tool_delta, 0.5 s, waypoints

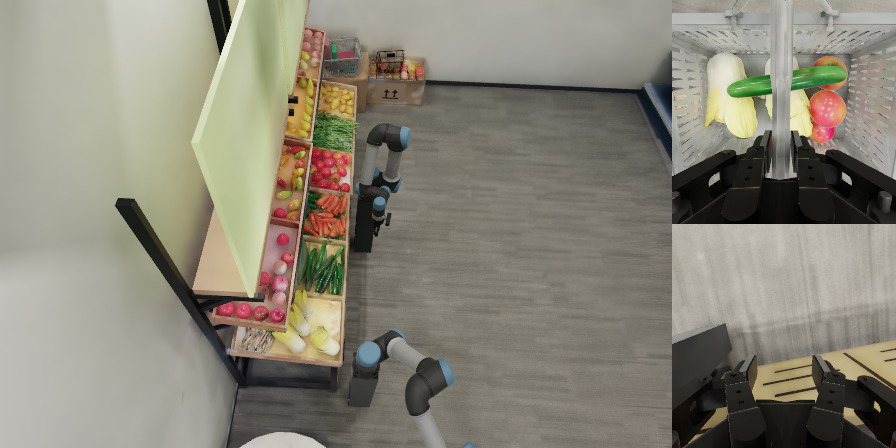R 292 2369 1565, 3 100 -7, -23 -6 -97, 50. L 661 2357 132, 0 100 0, 99 0 14, 17. Camera 2679, 1 83 57, 100 -1 0

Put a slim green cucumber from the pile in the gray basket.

R500500500500500500501 L391282497500501539483
